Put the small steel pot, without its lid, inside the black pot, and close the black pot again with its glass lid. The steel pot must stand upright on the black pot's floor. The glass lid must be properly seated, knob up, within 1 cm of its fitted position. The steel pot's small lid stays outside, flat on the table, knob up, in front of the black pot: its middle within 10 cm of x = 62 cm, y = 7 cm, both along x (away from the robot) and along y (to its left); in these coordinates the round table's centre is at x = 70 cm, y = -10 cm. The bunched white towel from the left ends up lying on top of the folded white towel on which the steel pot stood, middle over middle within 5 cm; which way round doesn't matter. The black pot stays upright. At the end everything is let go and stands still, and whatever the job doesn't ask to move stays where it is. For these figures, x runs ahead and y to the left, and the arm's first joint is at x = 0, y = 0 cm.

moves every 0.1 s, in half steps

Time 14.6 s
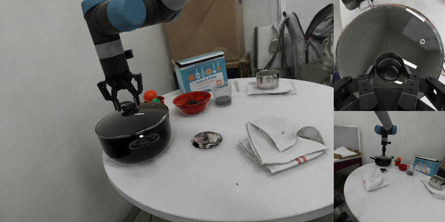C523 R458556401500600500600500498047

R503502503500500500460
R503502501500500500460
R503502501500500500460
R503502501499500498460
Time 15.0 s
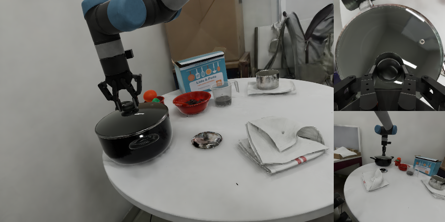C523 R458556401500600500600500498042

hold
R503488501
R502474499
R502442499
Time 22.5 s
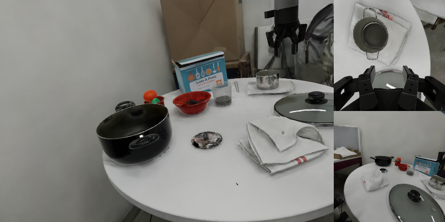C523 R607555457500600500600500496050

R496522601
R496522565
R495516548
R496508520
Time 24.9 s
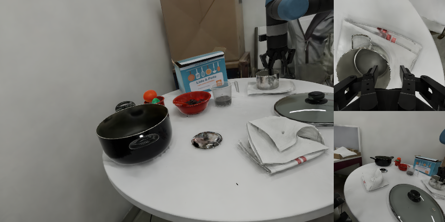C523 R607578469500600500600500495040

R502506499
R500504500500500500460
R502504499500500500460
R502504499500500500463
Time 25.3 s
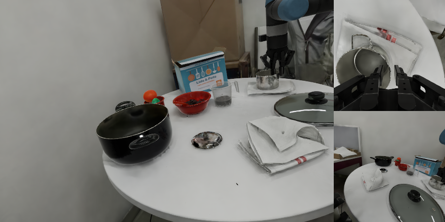C523 R607578469500600500600500496014

R502502499500500500479
R502502499500500500494
R502502499500500500495
R502502499498500501495
R502488499
R500476500
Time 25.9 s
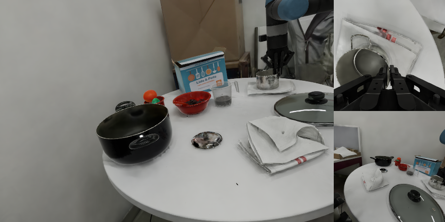C523 R607577469500600499600500496005

R500442500
R501414502
R494380500
R487368500
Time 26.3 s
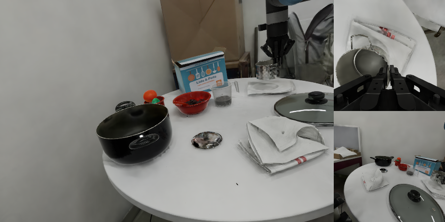C523 R606564468500600498600500496005

R465374489
R445392481
R412422464
R394444453
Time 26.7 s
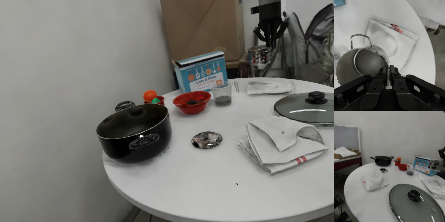C523 R596547463500600498600500495005

R370468440
R360478435
R355484433
R355484433
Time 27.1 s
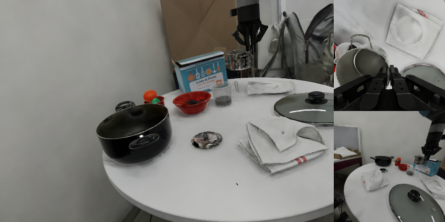C523 R571545451500600498600499495005

R355484433
R355484433
R355484433
R355486433
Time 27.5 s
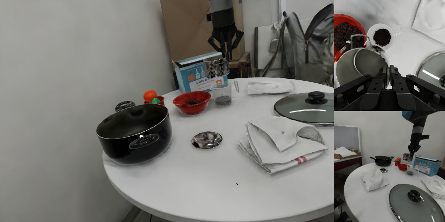C523 R545544439501600499600499495005

R354486431
R354484431
R354486431
R355488433
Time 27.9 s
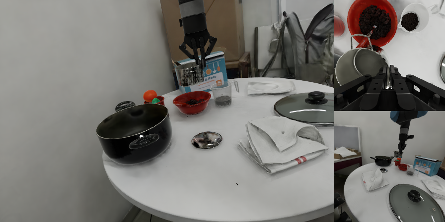C523 R520543426501600499600499495005

R355492433
R353492433
R354500431
R354504431
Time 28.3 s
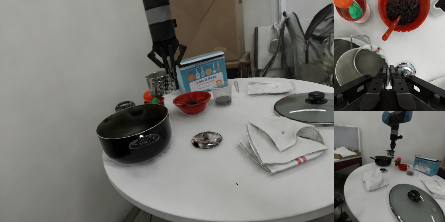C523 R494543414501600499600499495005

R364512436
R375516441
R397518452
R415518459
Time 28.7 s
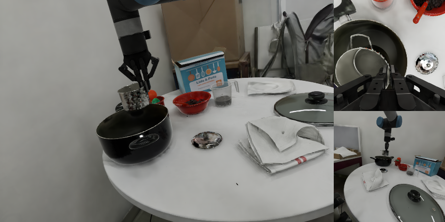C523 R473546404501600499600499495005

R440512472
R457508479
R477502489
R488498496
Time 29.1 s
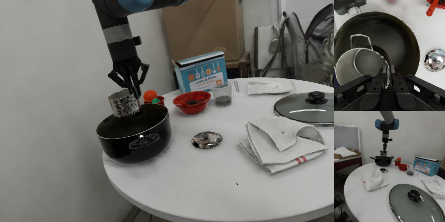C523 R467548401501600499600499495005

R495496497
R495496497
R495496497
R496496499
R497498499
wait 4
R498508501
R498520501
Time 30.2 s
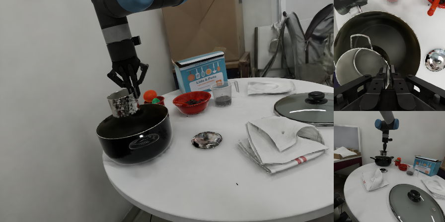C523 R466548401500600499600500496005

R498544501
R500562500
R501586497
R501600497
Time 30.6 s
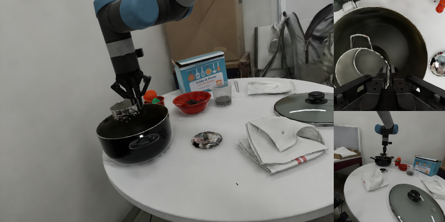C523 R466559401500600500600500496005

R501598497
R502588499
R503568497
R503556497
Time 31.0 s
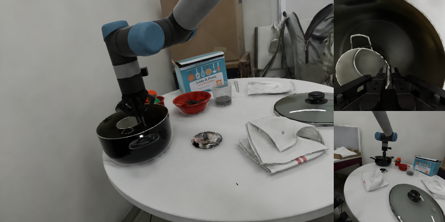C523 R466573401500600500600500496005

R503540497
R502534499
R502522499
R502512499
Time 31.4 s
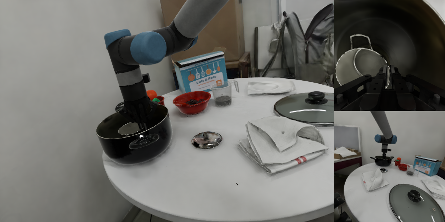C523 R466578401500600499600500496005

R502504499500500500523
R502504499500500500523
R502504499500500500522
R502502499500500500510
